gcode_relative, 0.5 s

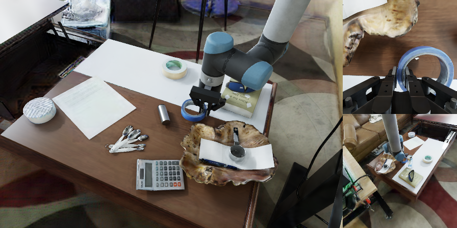R 554 76 53, 0 0 -100, 97 26 0, 12. Camera 337 610 691, 37 -53 -76, -81 -59 3

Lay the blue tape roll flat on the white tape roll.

G91 G1 X29.6 Y-14.8 Z138.6 A0.0 B0.0 C-0.5 S0.0
